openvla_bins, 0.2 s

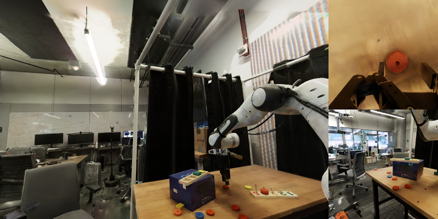R 395 465 854, 5 98 -18, -11 -18 -98, 53. Camera 389, -5 -99 15

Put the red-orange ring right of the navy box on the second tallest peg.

128 133 127 128 128 128 165
